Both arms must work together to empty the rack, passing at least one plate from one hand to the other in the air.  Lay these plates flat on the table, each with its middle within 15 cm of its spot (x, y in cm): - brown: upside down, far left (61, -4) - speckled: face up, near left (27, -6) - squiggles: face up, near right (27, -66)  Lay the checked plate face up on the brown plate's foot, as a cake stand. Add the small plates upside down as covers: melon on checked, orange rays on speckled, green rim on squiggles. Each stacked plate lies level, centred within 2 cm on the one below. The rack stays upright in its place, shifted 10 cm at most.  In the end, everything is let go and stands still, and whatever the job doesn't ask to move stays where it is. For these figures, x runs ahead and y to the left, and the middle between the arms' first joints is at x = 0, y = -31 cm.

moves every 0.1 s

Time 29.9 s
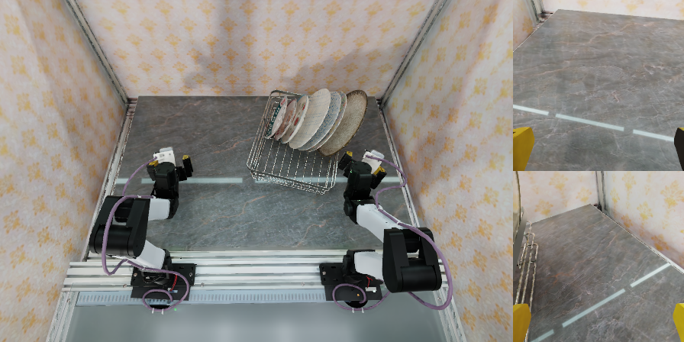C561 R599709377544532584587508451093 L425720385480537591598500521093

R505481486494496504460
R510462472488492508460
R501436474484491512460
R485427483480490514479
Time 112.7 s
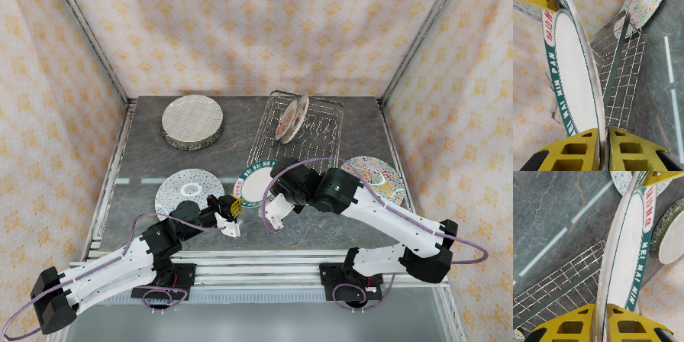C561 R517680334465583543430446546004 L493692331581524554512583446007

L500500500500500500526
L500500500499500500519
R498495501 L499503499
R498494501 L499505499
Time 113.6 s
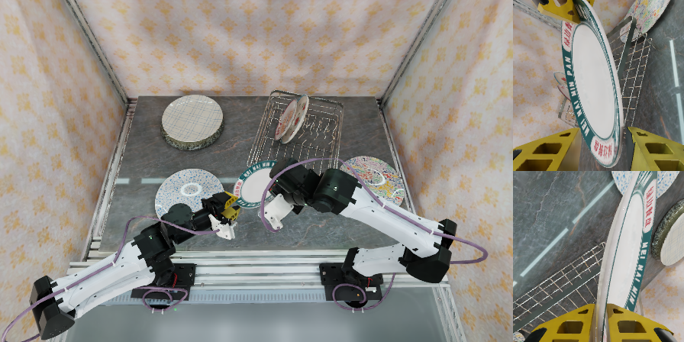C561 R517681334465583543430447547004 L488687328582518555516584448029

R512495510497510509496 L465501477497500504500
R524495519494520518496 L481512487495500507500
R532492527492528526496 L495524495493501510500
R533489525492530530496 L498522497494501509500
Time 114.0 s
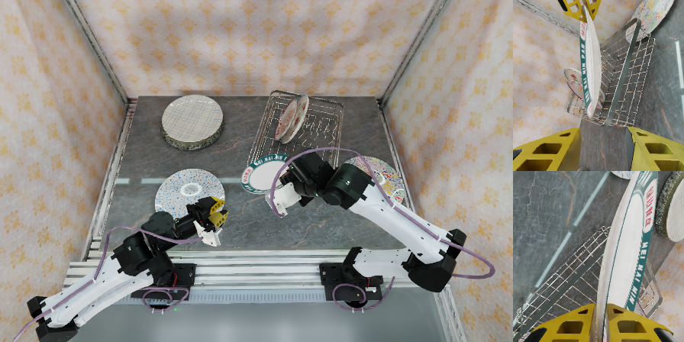C561 R525680342463580546450441563004 L481685323581517556517584449029

R524484522492529533496 L512517519489495503491
R518483522491528534496 L525516541484490499491
R516481523491528535496 L535512560480485494494
R516480524491528536496 L539496568483481487500
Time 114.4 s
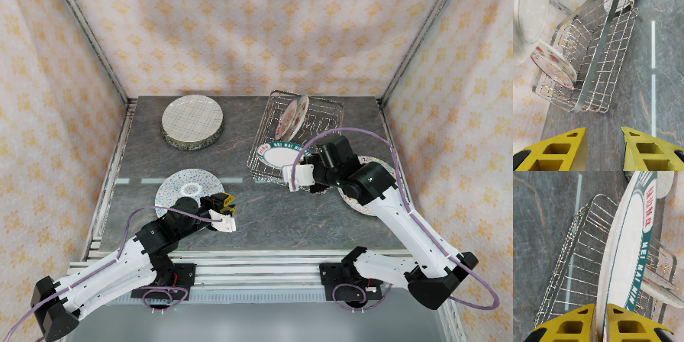C561 R535675351457572554494438578004 L488698335572539557514572433020

R516478524492528536496 L541477570487480480500
R515477524492528537496 L542470572490478478500
R516477525493528537496 L539473574489476478500
R517477526493529537496 L537479574487476480500
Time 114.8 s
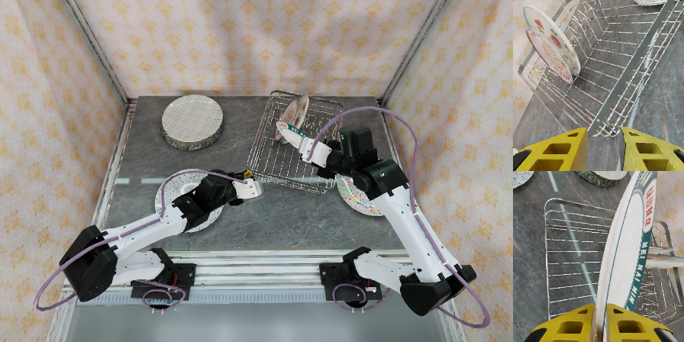C561 R543669360455563563539450578004 L502698356565542563536556425020

R518478526493529536496 L535485573485476482500
R519477526494530536496 L533490572484475484500
R519478527494530536496 L532496570483476486500
R519478528494530536496 L530504569480476489500
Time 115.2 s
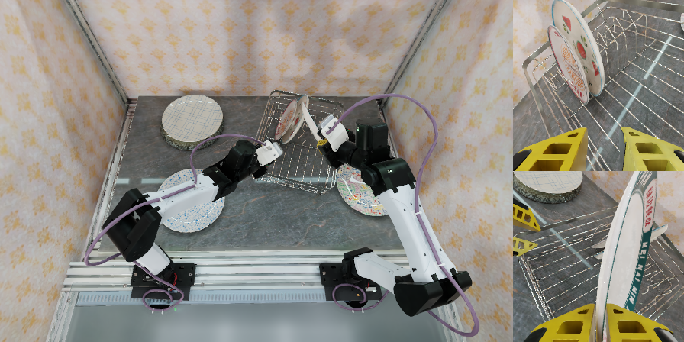C561 R551665367459555572575475561004 L517693379558542570559537428020

R526485522494529537496 L527514567477476491500
R534492515495529538496 L525520565475476493500
R544499506496528539496 L511522541480482497500
R549505496497526539496 L498524518485488500500
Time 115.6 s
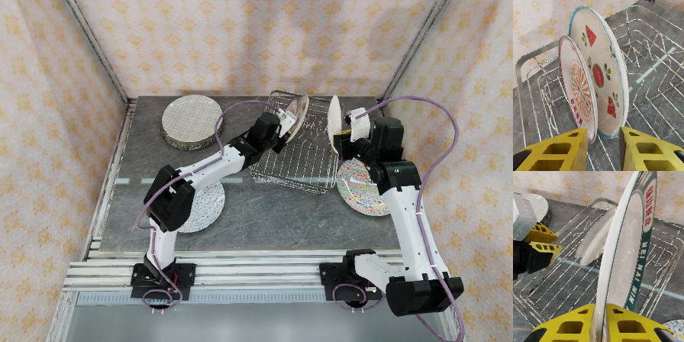C561 R565666372468550580594510532004 L528692398551548571574517435020

R550503491499524540496 L488523501490492503500
R548501491501523539496 L490517501494495504500
R544503492502521539496 L492513502497496504500
R542507493502520538496 L493511503498496504500
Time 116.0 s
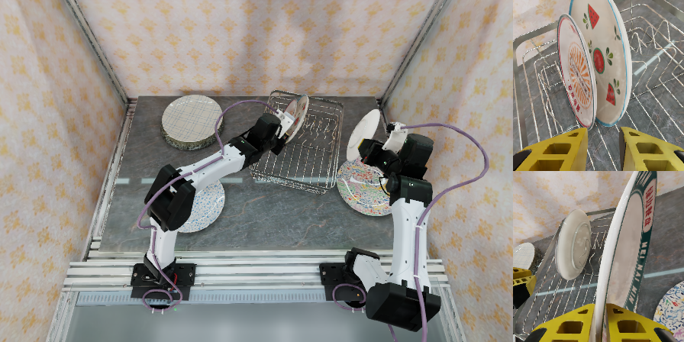C561 R585671369478544587588547499004 L526695397548553570576514437020

R539511494501520538496 L494509503499497503500
R537513495501520537496 L496508503499498502500
R533517497502520537496 L498506503
R531522498501520537496 L499504502
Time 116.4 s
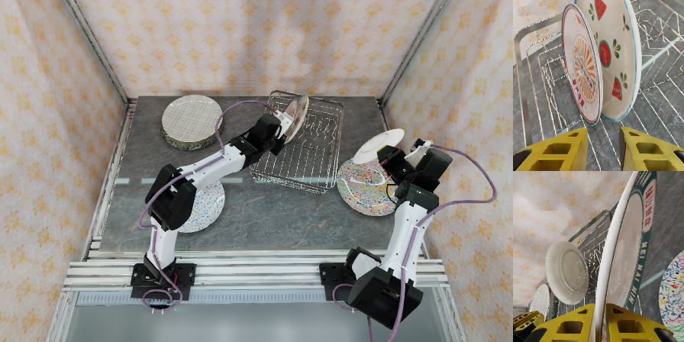C561 R600678367487541590561575475004 L525698398545554571577515438020

R528530500500521537496
R527535502499521537496
R524543503498522537496 L501497500
R523548503497523537496 L501497500
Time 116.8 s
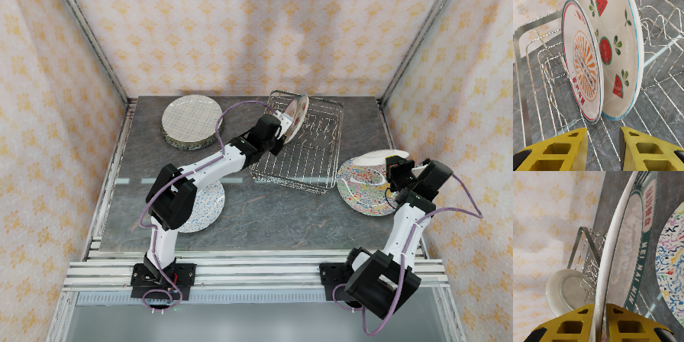C561 R608691366493543590520589459004 L525698398545555570577515439020

R515532503499516525496 L501497500
R510514503501510513496 L501497500
R507499503504506503496 L501498500
R505496502504503500496 L501498500
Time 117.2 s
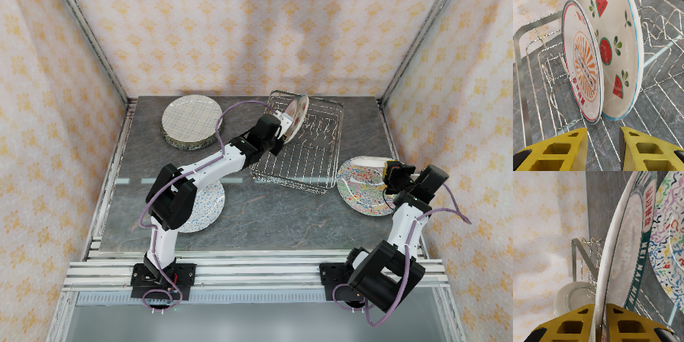C561 R611697367495544590500590456004 L525698398545555570577515439020

R504499500503502499496 L501498500
R503501499 L501498500
R502502499
R501502499
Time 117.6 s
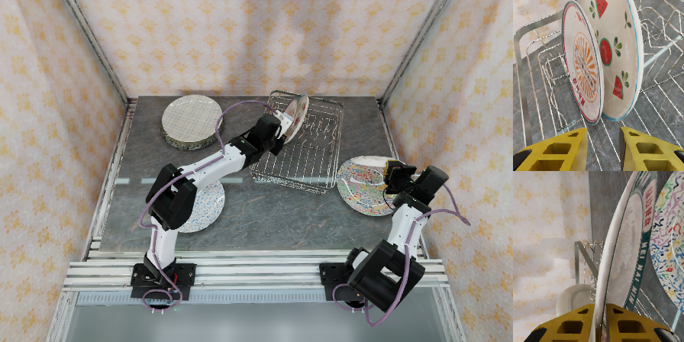C561 R612697367496543590499590457004 L525698398545555571577515439020

hold
hold
hold
hold
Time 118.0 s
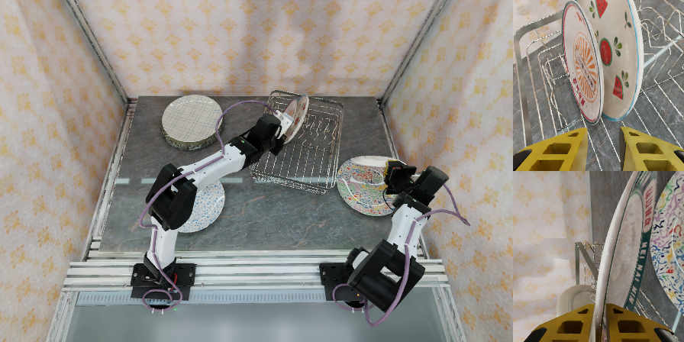C561 R612697367497542591499591458004 L525698398545555571577515439020

hold
R502512499 L505506509
R504525499 L510512518
R504530499 L514519525500499499500
R502527502 L514526527
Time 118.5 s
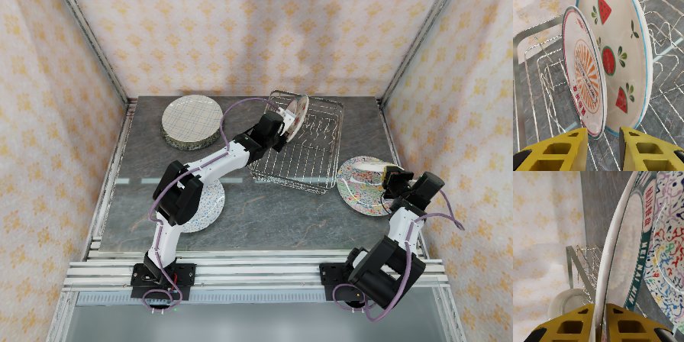C561 R613705366498544590498590456004 L528701404544554571578515439020

R501524493498498499496 L513523522
R501524482495497498496 L512515519
R500532475491497498514 L510506513
R496542470487497500505 L508502510
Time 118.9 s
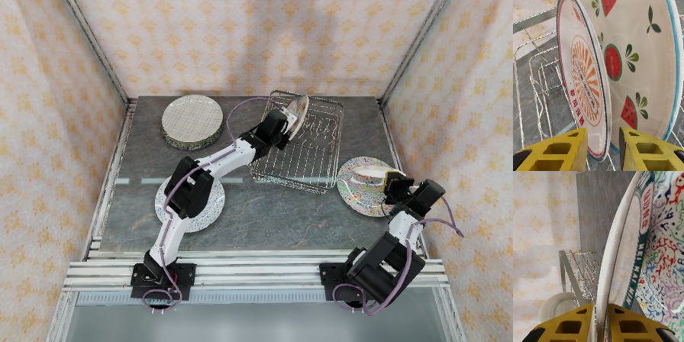C561 R616709362501544590501590456009 L530706409543555571579515440020

R491551471484497503507 L506503507
R488551474483497504500 L504505506
R488548480483496505508 L502507506
R489549482482497505506 L502507506
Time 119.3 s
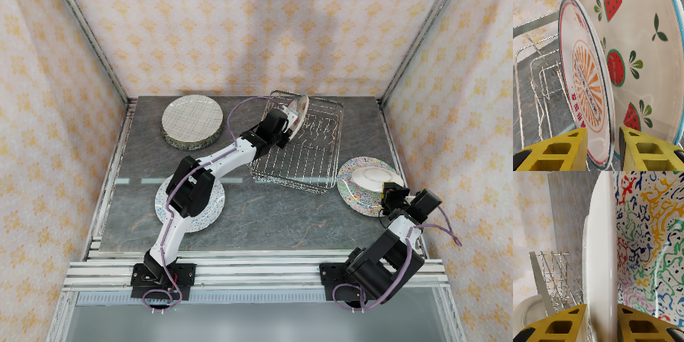C561 R615720356500553585503585447016 L531706411543555572579515441020

R491546485482498506509 L501505508499501497500
R491542486482499505507 L500504509499501496500
R490535488484499506510 L499504509499501494500
R490526489488499505507 L497505509498501492500
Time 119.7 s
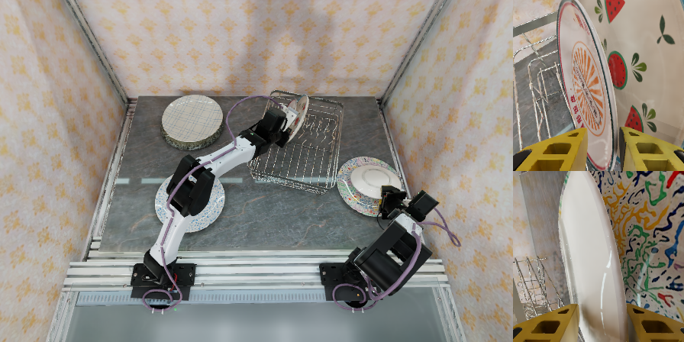C561 R616727355501561579502579439028 L531706412546554570578513439020

R488521491490498505500 L499505507499500493492
R488518492492498506500 L501506505499500495492
R487514491492498506513 L503508501499500497483
R487510490492498506513 L505509499499500498487
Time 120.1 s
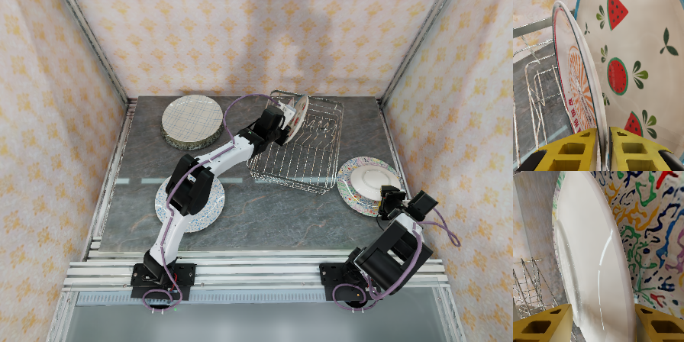C561 R616728354501563578502578437038 L531706412549553569578508438006

R488509486493498506507 L503508500500500499494
R490506483494498505500 L498504503501498500495
R492503480496498504500 L498499503
R492503478497498504500 L499495503
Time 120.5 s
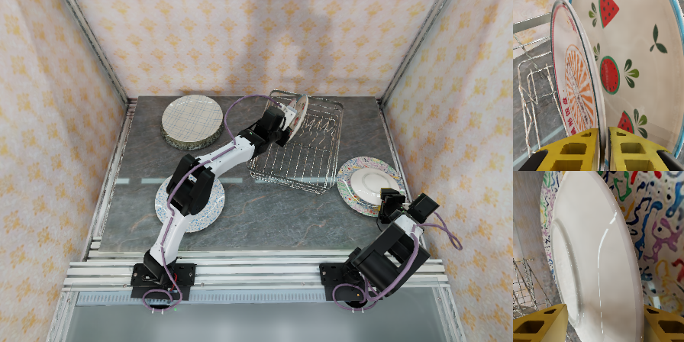C561 R616729350502565576502576435042 L532706412549554568578507438005

R489505476497497505500 L500487503
R486508475497496506500 L502480502
R483491474497496507500 L504469501
R482472475498496507500 L506460501503498500496
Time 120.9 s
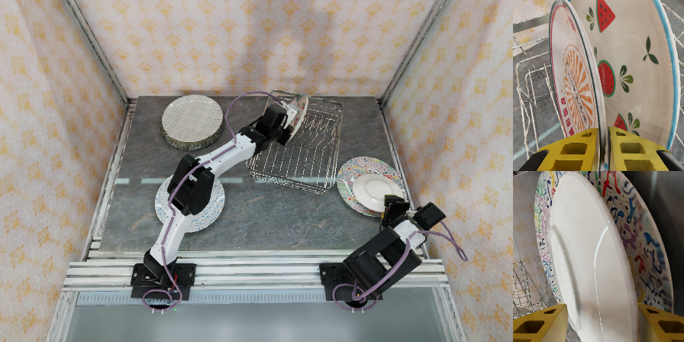C561 R617728343504567574501574433042 L533703411549555567578505438005

R482457477499495507500 L507451500505499500496
R484449479500495507500 L506449499505498501496
R481468484499494509500 L503453496503498502496
R476487489498494511500 L501456494502498504496
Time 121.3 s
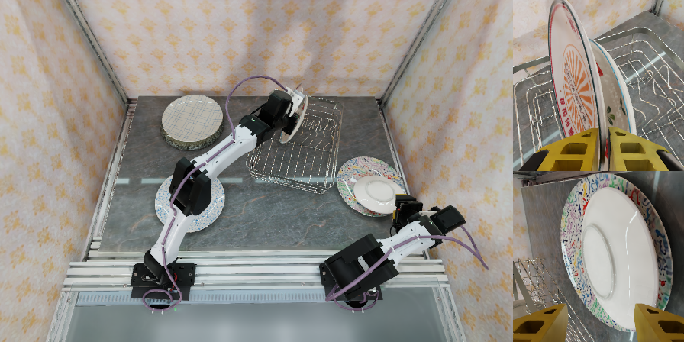C561 R619715338506566575504575434042 L536686411551551569578504438005

R475499494498494511500 L499458489501498504496
R480500496499496510500 L499461483500498504496
R485497498500497508500 L495470468499499505496
R487496499501498507500 L492477456498499504496
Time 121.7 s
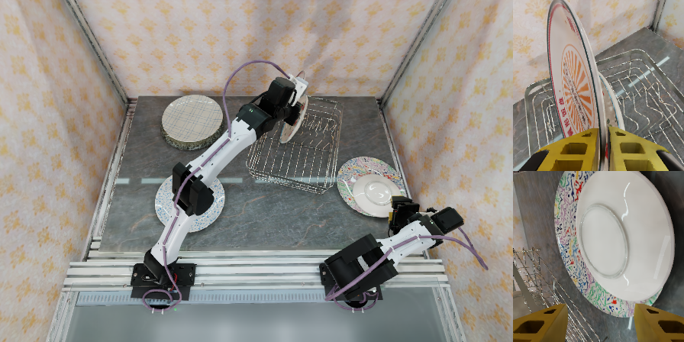C561 R615715337500567574503574433042 L536673408549551570579507439005

R489496499501499506500 L491488463498499504496
R492497499500499505500 L490479474
R495498499500500503500 L492469488505498497496
R498499499 L493471494505498496496
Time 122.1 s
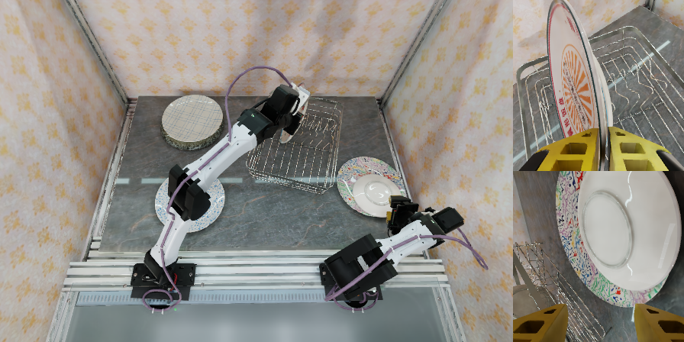C561 R613714337497567574501574433042 L535675401547557567578508438005

L494474494505498497496
L496476495504499496496
L498481496504499497496
L501489497502500498496
